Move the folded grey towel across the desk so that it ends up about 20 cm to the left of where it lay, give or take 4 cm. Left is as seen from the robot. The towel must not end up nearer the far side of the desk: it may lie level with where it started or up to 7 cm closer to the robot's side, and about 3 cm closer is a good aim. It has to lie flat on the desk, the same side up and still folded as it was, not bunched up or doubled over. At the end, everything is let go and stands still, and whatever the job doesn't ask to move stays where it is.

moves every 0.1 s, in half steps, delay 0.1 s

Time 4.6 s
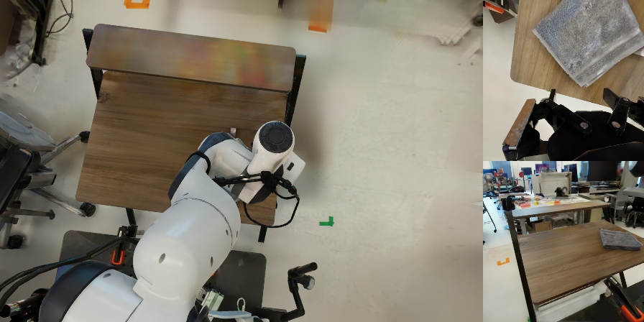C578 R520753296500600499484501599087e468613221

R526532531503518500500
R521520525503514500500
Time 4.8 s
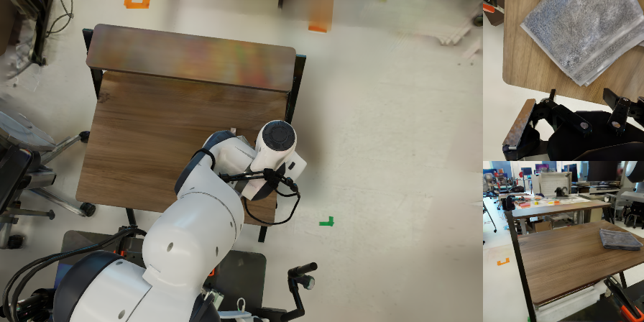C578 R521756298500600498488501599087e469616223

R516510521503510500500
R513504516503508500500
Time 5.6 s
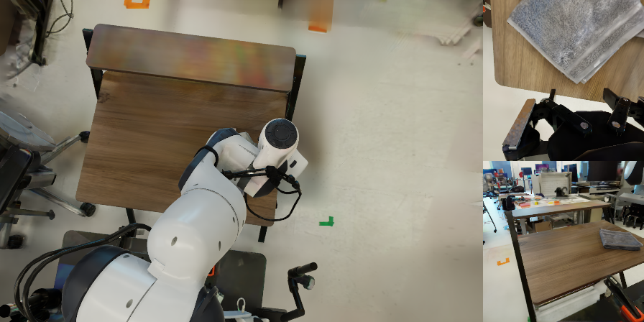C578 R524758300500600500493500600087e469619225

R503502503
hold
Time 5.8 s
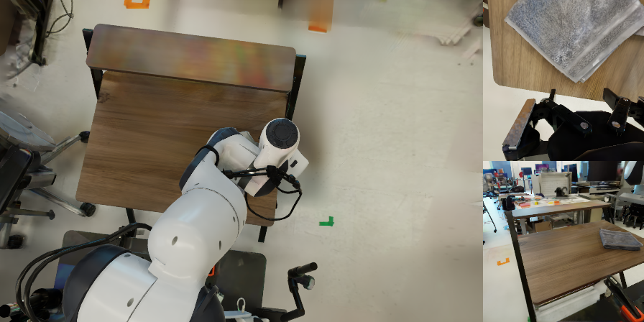C578 R524758301500600500494500600087e469620225

hold
hold
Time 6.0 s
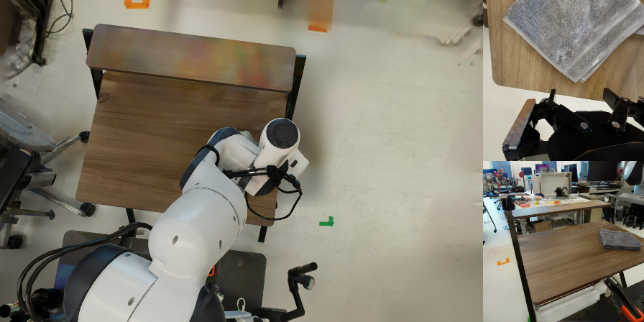C578 R524759301500600500494500600087e470620225

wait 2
R498512499
R497526497
R494540498
R494548498
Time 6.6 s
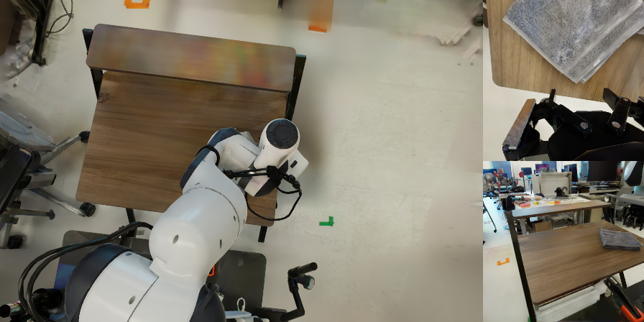C578 R524760300500600500494500600087e470621225

R489544501
R482538503
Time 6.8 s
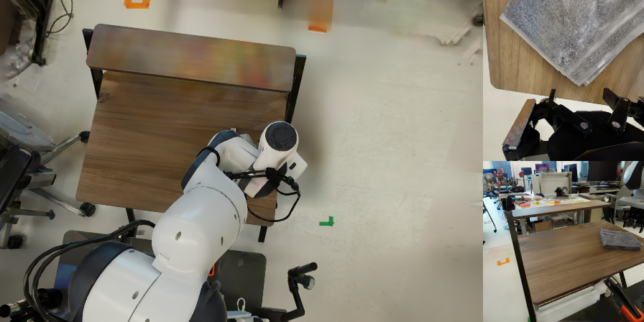C578 R524763299500600499494501600087e470623226

R475526506
R469516506
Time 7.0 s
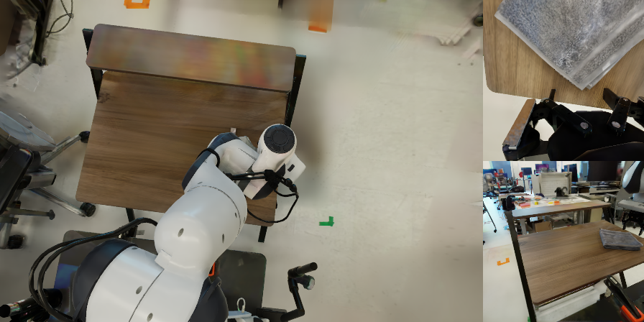C578 R523766299500600499494501600087e470624227

R462508506
R458504502
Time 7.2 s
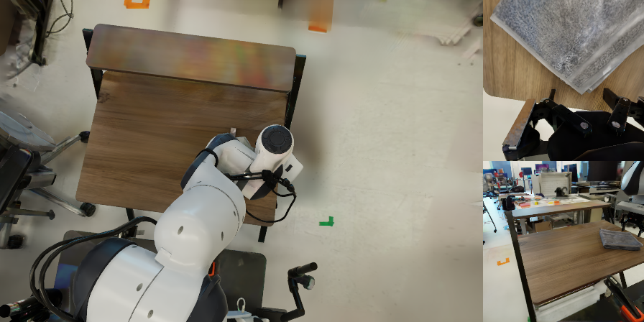C578 R522768299500600499494501600087e470625228

R449500500
R441496496
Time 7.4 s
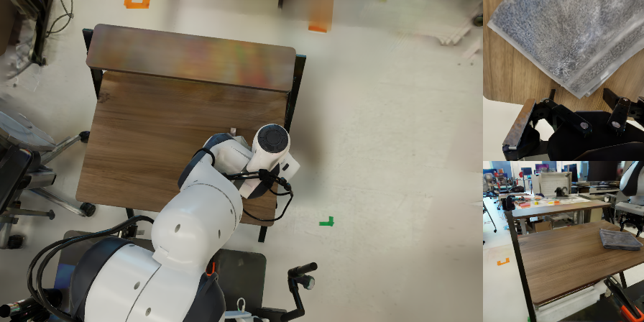C578 R520768300500600499494501600087e469625228

R421492496
R405488493
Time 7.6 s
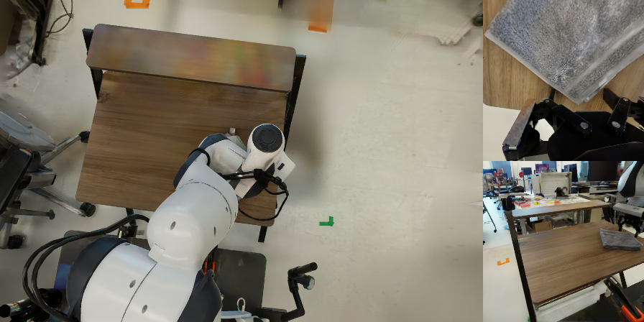C578 R517769301500600499494501600087e468625228

R385484493
R372482490
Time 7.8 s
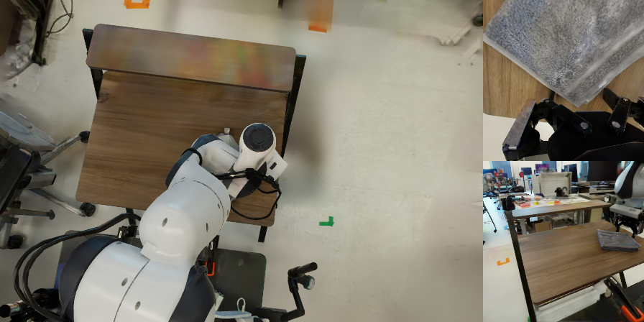C578 R511770302501600500494501600087e465624229

R365480489
R363480485
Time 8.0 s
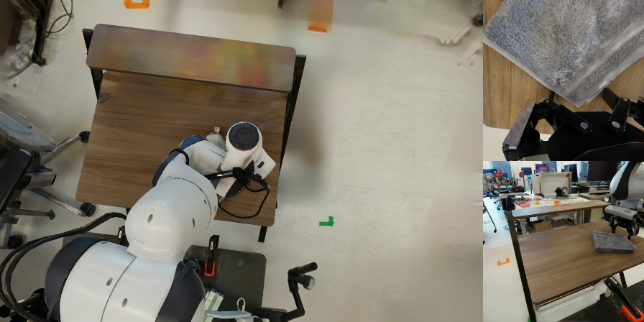C578 R502770302501600500494500600087e461623230

R364480483
R367480483
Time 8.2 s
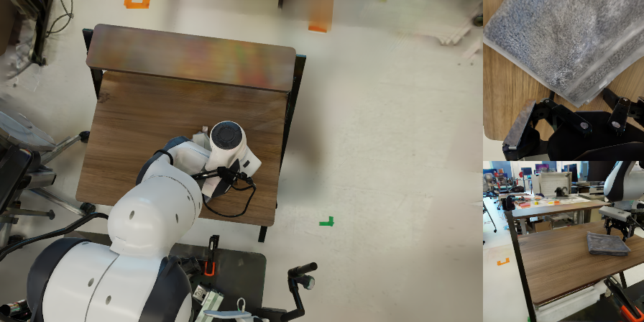C578 R493770303501600500494500600087e456621230

R379480482
R389478482
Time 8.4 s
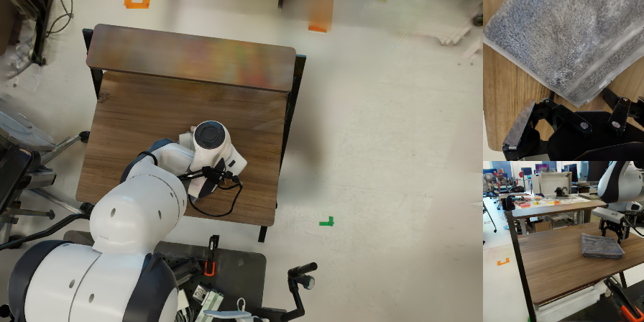C578 R484770303501600500494501600087e452620231

R410480481
R424482483
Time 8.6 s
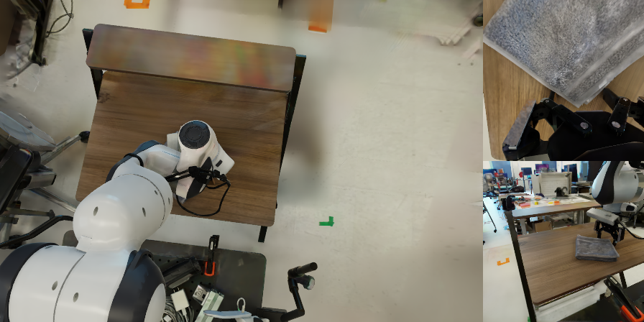C578 R476770303501600500494501600087e448619231

R445482482
R461484481
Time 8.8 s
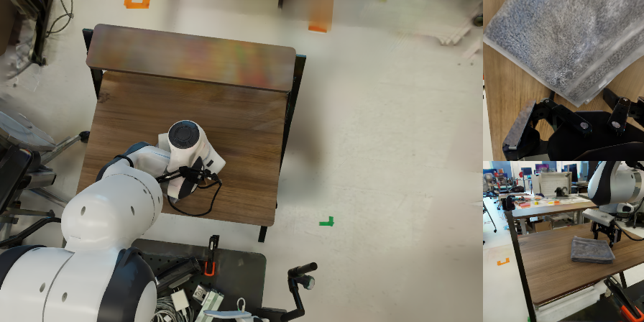C578 R471770303501600500494500600087e446618231

R475484483
R485484483
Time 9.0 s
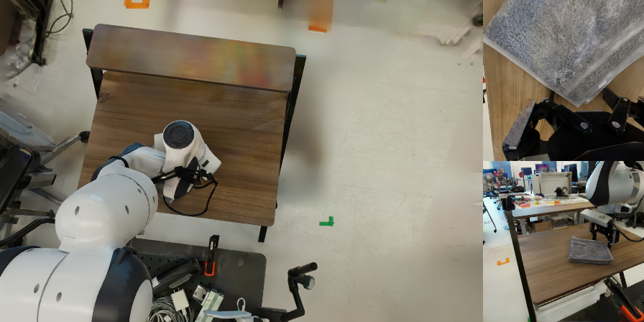C578 R468770303501600500494500600087e444618231

R488484483
R488482483
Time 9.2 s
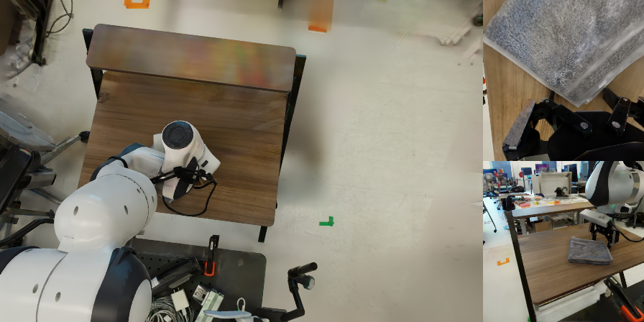C578 R468770303501600500494500600087e444617231

R488482483
R488484486
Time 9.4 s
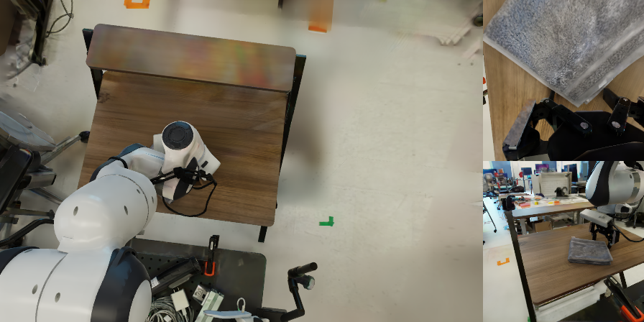C578 R468770303501600500494500600087e444617230

R490488490
R492494494
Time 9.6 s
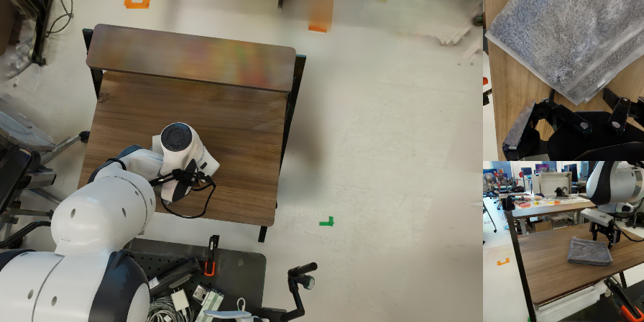C578 R467768302501600500494500600087e444616229

R496498499
hold
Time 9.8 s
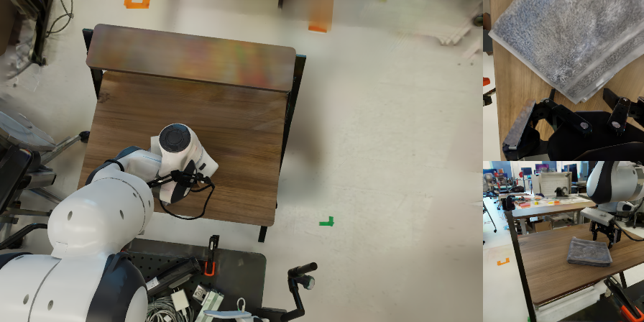C578 R467767301500600500494500600087e444614229

R500504503
R502504504
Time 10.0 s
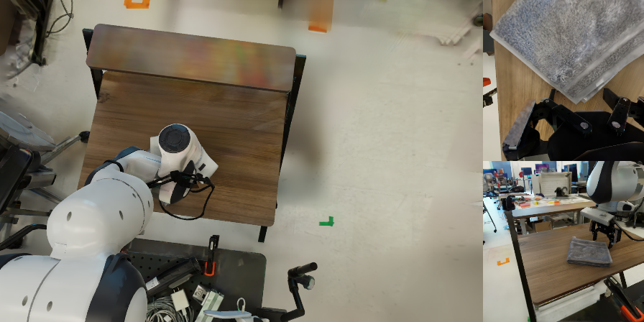C578 R466767301500600500494500600087e444614229

R502504504
R502504504
R502504504
R502504504
R502504504
R502504504
R502504504
R502504504
R502504504
R502504504
R500504503
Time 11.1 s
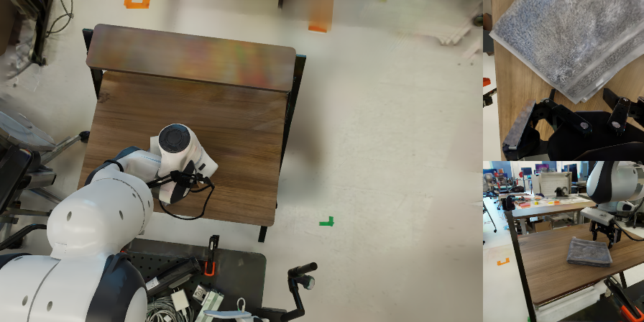C578 R467767301500600500494500600087e444614229

R502504501
hold
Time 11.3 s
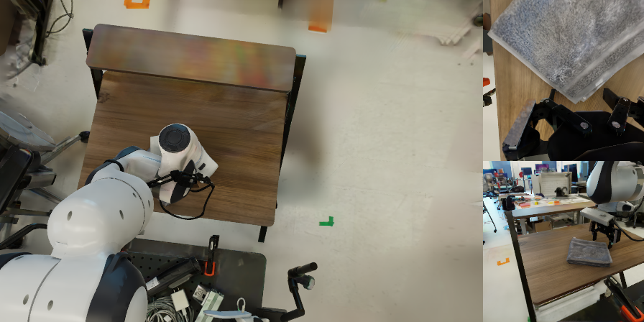C578 R467768301500600500494500600087e444615229

hold
hold
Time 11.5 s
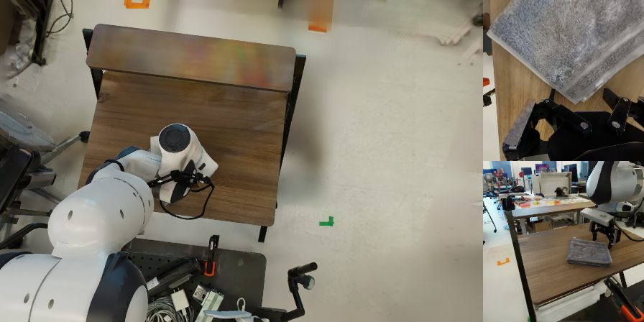C578 R467768301500600500494500600087e444615229

hold
R514490501
R530482501
R540444501
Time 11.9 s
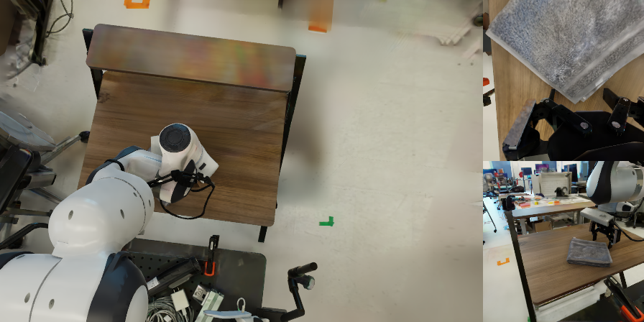C578 R467768302500600500494500600087e444615229

R544408499
R535368495
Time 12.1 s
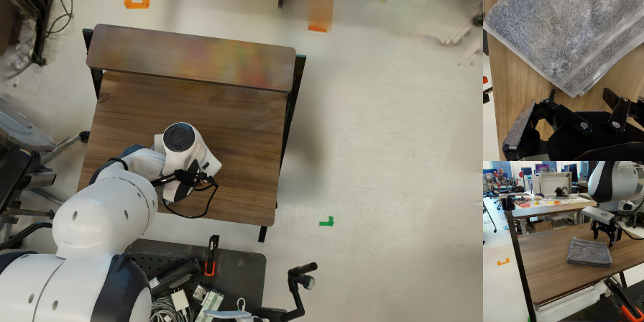C578 R470766303501600501496499600087e445614228

R523338488496494502500
R509368479493492502500
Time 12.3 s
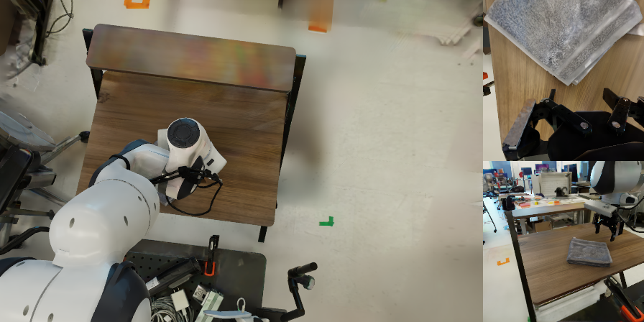C578 R473758305501600503497497600087e446610226

R501412467492492501500
R496458461492492501500
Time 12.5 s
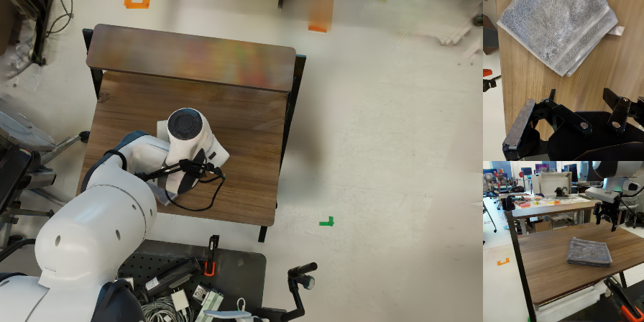C578 R475748307500600504498496600087e446605222

R495486458491492498500
R497496462491490498500
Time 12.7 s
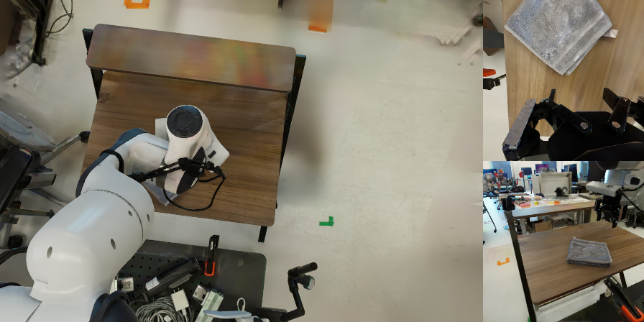C578 R474745306499600504498496600087e446603220

R499494466493490497500
R500488474494492498500
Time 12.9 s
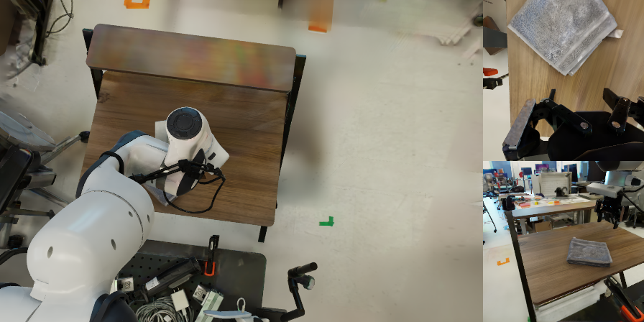C578 R474746304499600502496498600087e446603220

R498486483496496499500
R499486492
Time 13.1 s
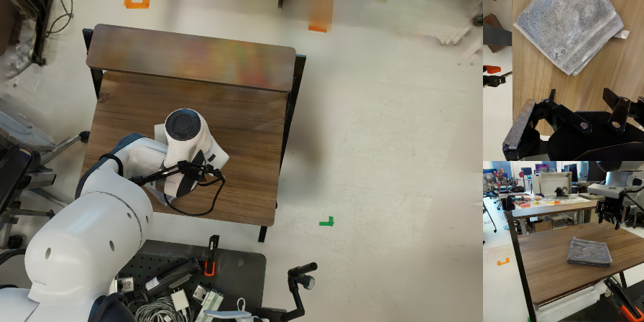C578 R474746303500600501494499600087e445602219

R500490497
hold
